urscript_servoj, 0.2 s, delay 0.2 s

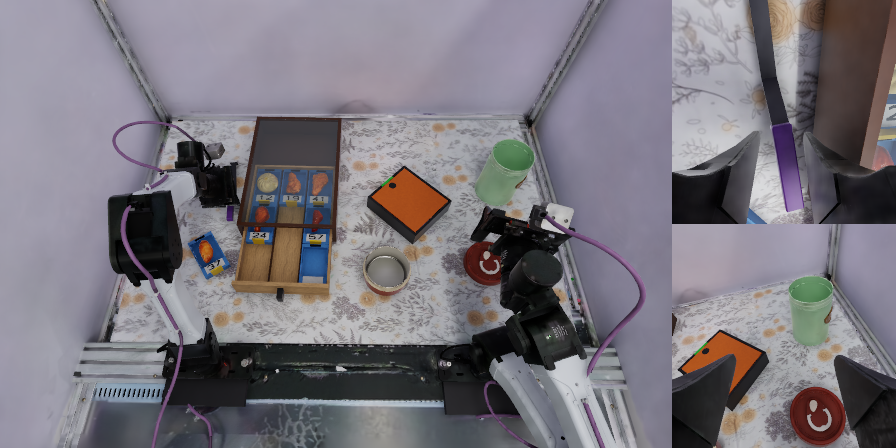R joints 17 18 32 -17 30 7, 226 -318 291, 98 -22 -3, -22 -97 -10, 87. L joints 6 109 67 -18 15 -1, 419 316 42, 51 -18 -84, 0 -98 22, 40. Camera -174 -3 966, 49 3 -87, 1 -100 -2
servoj([0.3041, 0.3135, 0.5615, -0.2922, 0.5295, 0.1269]) # right
rq_move(0) # right
servoj([0.1132, 1.9031, 1.1717, -0.3181, 0.2591, -0.0250]) # left
rq_move(139) # left

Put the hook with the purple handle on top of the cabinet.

servoj([0.1101, 1.9061, 1.1435, -0.3200, 0.2361, -0.0368]) # left
rq_move(142) # left
